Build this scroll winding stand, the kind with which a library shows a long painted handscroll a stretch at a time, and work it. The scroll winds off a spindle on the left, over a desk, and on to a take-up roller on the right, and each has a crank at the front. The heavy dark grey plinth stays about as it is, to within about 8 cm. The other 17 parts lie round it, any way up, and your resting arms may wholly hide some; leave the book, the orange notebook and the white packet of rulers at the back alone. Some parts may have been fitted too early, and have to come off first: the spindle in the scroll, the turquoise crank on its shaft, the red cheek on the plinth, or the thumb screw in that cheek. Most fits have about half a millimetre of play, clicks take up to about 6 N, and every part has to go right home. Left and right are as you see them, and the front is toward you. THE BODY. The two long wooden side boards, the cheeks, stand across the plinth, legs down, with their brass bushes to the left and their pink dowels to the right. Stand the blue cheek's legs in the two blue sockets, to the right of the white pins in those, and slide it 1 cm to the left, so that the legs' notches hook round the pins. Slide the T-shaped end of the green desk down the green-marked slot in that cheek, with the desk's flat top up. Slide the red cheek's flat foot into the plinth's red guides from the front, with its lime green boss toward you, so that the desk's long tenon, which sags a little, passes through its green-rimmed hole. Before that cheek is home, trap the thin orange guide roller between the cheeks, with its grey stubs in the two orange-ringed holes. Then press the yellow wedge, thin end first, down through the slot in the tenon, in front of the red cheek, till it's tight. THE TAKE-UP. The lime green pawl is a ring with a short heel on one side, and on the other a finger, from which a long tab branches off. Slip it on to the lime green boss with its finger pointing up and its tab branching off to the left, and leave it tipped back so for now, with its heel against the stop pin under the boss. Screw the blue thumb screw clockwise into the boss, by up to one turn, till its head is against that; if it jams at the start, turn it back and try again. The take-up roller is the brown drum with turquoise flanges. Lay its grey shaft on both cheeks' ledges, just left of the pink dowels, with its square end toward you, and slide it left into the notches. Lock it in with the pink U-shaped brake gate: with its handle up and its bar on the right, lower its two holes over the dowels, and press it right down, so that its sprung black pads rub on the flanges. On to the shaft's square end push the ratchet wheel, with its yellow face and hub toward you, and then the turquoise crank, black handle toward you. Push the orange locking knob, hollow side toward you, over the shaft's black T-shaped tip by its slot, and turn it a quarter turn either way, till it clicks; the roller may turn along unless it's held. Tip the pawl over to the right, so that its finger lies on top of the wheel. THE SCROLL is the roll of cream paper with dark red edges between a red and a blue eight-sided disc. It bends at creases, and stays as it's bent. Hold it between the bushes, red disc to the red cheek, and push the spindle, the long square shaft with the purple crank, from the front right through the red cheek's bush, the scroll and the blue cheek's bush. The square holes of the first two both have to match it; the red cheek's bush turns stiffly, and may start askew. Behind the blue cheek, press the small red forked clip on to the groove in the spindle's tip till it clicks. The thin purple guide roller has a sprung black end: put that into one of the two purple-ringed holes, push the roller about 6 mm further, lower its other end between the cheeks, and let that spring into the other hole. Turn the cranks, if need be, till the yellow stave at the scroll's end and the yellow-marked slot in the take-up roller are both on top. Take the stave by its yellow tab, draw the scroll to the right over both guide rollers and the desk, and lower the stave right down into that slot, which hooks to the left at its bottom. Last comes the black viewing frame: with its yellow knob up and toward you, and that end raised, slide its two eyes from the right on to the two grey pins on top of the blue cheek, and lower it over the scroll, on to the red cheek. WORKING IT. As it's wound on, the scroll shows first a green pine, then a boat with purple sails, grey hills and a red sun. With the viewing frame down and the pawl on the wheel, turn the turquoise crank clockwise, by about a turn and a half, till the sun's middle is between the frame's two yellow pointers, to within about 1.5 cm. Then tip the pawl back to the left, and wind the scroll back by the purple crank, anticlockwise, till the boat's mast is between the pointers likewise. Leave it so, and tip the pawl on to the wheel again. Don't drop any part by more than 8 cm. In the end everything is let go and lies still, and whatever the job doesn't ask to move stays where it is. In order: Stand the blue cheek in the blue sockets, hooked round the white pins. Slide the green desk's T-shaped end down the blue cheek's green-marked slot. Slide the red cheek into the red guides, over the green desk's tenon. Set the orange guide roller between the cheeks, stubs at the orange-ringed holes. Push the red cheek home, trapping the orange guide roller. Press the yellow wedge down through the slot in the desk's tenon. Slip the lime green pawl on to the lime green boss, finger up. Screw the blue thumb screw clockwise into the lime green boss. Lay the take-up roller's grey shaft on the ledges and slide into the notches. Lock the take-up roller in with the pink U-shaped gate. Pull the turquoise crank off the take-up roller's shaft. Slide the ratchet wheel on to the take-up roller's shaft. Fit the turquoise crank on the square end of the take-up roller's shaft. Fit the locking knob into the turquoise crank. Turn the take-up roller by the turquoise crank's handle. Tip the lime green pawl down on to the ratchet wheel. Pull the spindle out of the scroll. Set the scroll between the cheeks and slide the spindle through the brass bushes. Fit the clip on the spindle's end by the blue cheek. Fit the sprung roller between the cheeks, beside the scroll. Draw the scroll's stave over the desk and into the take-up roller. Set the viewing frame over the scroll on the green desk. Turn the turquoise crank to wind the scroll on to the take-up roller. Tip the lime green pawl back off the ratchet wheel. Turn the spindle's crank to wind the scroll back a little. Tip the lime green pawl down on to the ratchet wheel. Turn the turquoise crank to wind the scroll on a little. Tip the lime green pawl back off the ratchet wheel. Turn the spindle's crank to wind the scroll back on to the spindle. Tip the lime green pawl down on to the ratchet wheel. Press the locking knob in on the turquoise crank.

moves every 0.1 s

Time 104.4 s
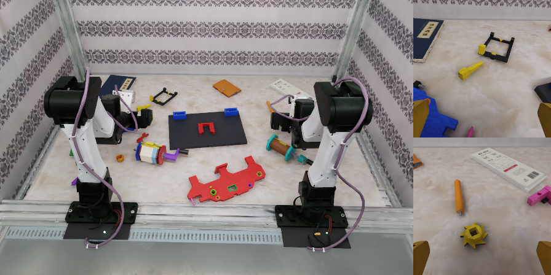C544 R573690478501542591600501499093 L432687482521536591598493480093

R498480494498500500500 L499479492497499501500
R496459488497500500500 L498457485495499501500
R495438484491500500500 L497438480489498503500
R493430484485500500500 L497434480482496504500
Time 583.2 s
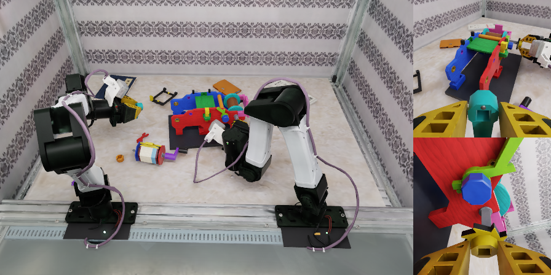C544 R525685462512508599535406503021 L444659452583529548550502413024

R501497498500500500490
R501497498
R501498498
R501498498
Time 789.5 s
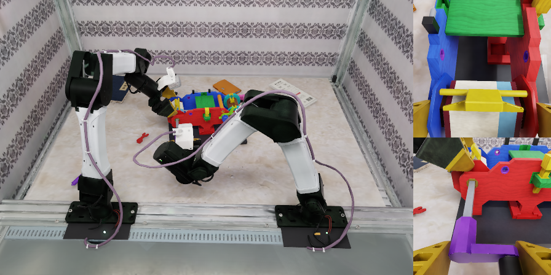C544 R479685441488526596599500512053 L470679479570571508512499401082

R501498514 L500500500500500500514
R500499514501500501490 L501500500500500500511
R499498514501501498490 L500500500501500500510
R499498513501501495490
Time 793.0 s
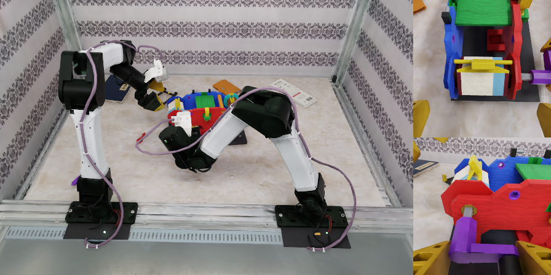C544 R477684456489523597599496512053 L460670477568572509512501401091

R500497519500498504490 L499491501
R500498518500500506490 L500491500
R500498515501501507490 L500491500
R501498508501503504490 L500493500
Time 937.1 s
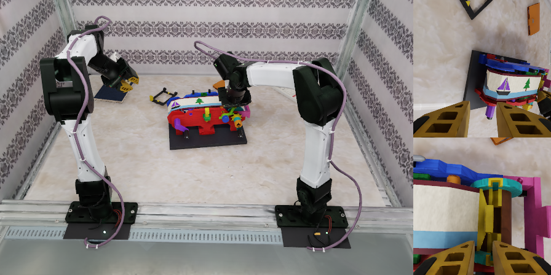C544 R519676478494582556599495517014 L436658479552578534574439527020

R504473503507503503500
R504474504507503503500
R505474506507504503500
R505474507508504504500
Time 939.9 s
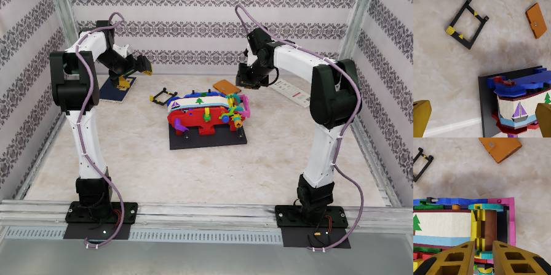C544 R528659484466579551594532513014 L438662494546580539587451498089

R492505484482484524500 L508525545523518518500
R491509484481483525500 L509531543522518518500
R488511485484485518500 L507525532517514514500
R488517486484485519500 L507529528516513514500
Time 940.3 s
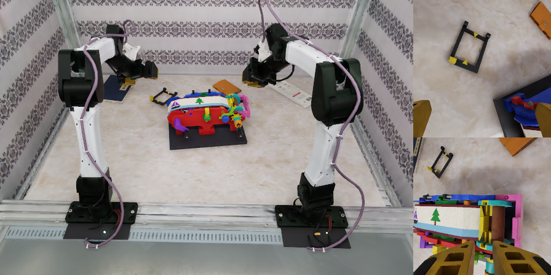C544 R531657483448575541585551515014 L440669504542579546591465478089

R489519486483485521500 L508531529516513515500
R492521487482485524500 L510538530517514515500
R496521489481486526500 L511543530516514515500
R494520488482485526500 L510543527516513515500
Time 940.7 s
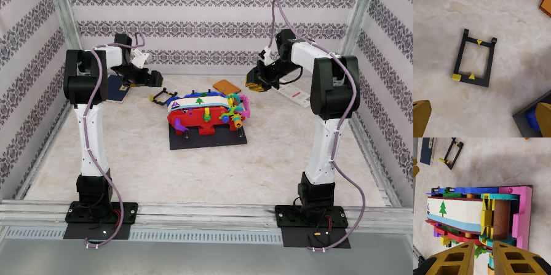C544 R533661484433568528573567514014 L443680510539578549590478463089

R491516487483485525500 L509537525516511514500
R490513486486487523500 L508530522515509512500
R488509485489489518500 L507525519513508509500
R488506485491491513500 L505522516510506508500
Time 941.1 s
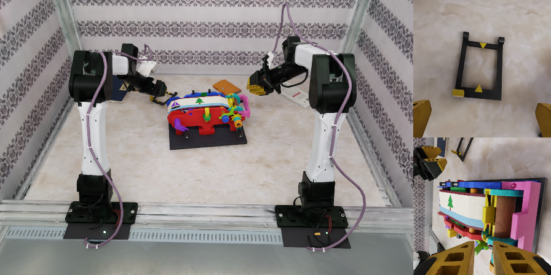C544 R533663484422560519562577513014 L444688514536576554589490455089

R488506486492493510500 L505520513508505507500
R490508488492494508500 L505519510507504506500
R491509489492494508500 L506518508506504505500
R491510489492495507500 L505518506505503504500
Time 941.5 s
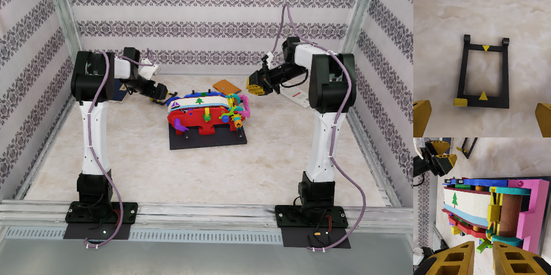C544 R532663483420557516560579514014 L445691516535575556588495452089

R492508491492495506500 L505518506504503504500
R494504493495497505500 L505519505504503504500
R496500495497498504500 L505518505504503504500
R498498497 L505515504503502504500
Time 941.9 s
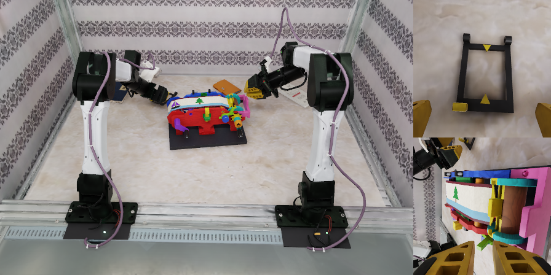C544 R531665481417554511555582511014 L445694517535575557587496451089

R499499498 L504512503503502504500
L504510503503502503500
L504510503503502503500
L504510502502502503500
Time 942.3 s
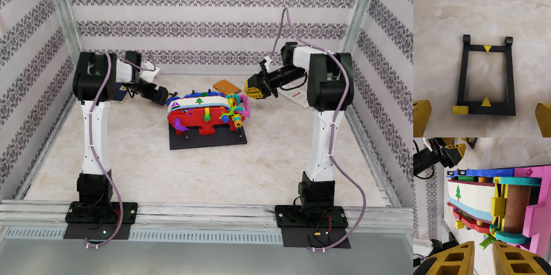C544 R531665481416554510555583511014 L445695518535574558587498450089

L503509501
L502506501
hold
hold
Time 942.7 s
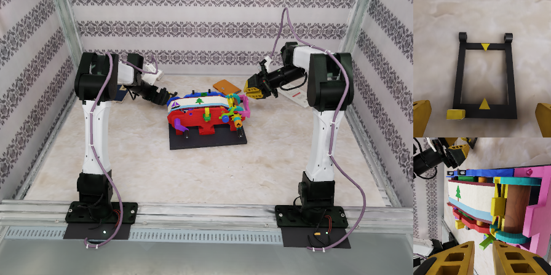C544 R531665481416554510555583511014 L446697518534574558586501449089

hold
hold
hold
L504504504
L506508509501499500500
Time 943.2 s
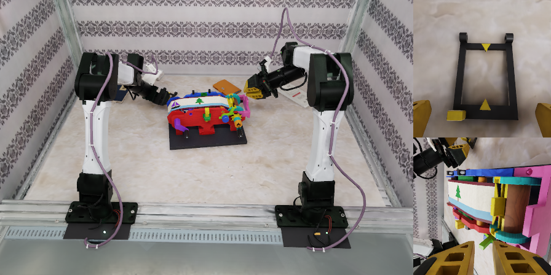C544 R531665481416554510555583511014 L446698518534575557586501449089

L507507510
L507502513
L507495515503499500500
L505490516504499499500
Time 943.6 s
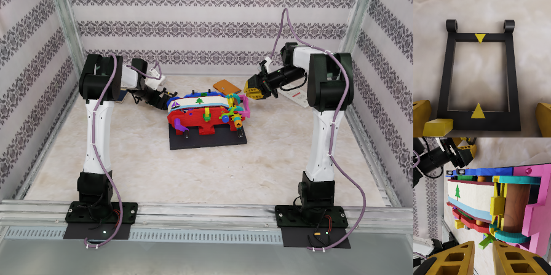C544 R531665481416554510555583511014 L448704519533576556585501448089

L505491516504499499500
L505493514503499499500
L505496514
L504496511
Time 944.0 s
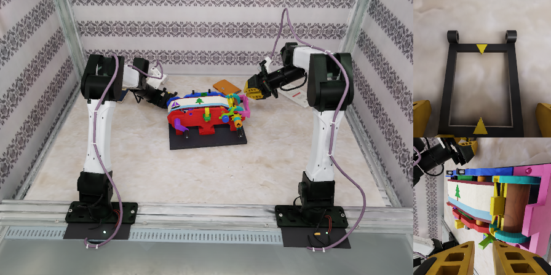C544 R531665481416554510555583511014 L449703521533575557585502448089

L503499508500499499500
L502501506
L501501506
L501501504
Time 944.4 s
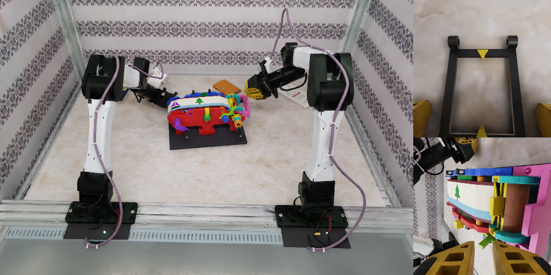C544 R531665481416554510555583511014 L450703522533574558585502448089

L501501503
L501501503
L501501503
L500501502
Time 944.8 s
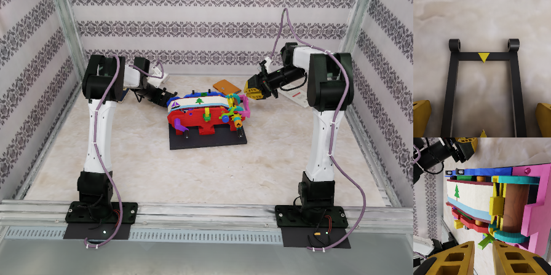C544 R531665481416554510555583511014 L450703523534574558585502448089

hold
hold
hold
L500501498
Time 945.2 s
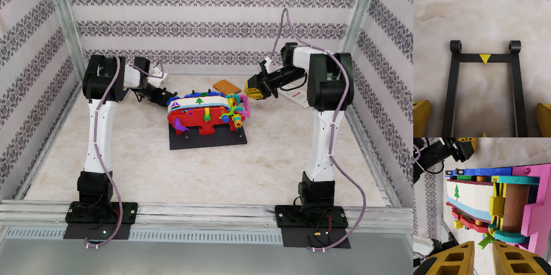C544 R531665481416554510555583511014 L450703524533574558586502448089

L500501498
L500501498
L500501498
L500501498
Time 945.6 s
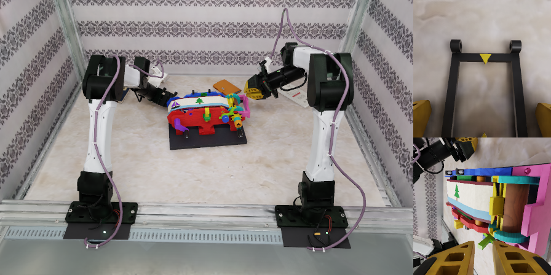C544 R531665481416554510555583511014 L450704524533574558586502449089

L500501498
L500501498
L500501498
L500501498
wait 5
L500501498
hold
L500501498499500500460
L500501498499500500460
L498500500500500500460
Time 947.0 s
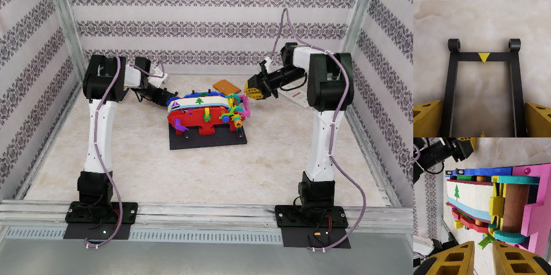C544 R531665481416554510555583511014 L451704523534575557586501448067

L497500501500500500460
L497500500500500500460
L497500501500500500460
L496500501
L497500501
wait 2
L499496500
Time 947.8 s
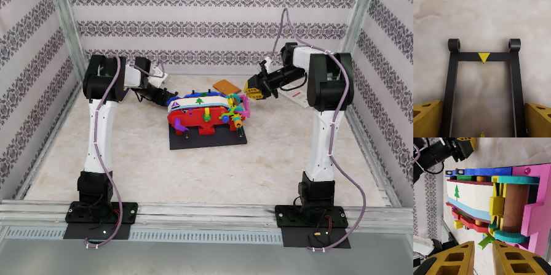C544 R531665481416554510555583511014 L451704523534575557586500448067

L499493500
L499489500
L499485501
L499481502
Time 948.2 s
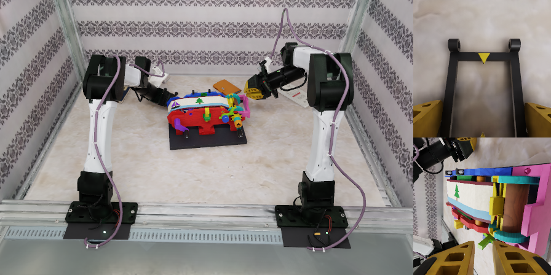C544 R531665481416554510555583511014 L451704523534576556585500448067

L500478502
L500471501
L500465500
L502443493502497499490
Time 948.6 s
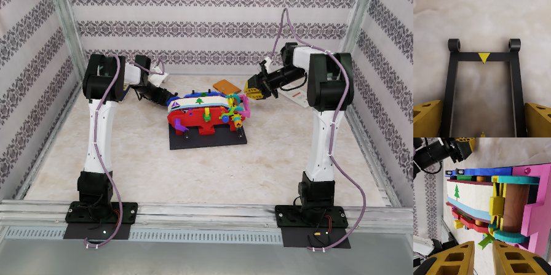C544 R531665481416554510555583511014 L450703521533578553585499448067

L504423487501496499490
L505426493504496498490
L512414494505494497490
L518414489503492497490
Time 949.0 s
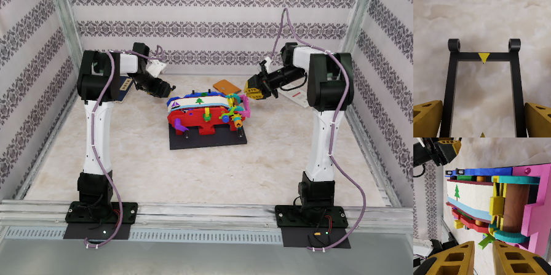C544 R531665481416554510555583511014 L450689516530581550587497451067

L516432490502493497490
L522429485501491497490
L525427480499488498490
L533422473498484498490
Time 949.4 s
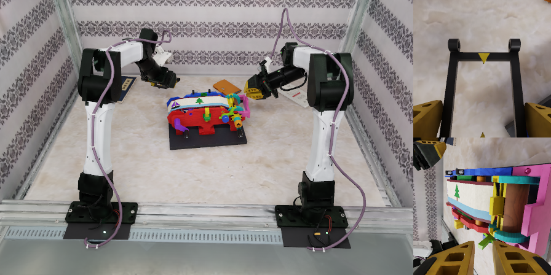C544 R531665481416554510555583511014 L458676511526585546590495457067

L527433479501487498490
L526435474500485498490
L525440470499482499490
L531437466498479500490
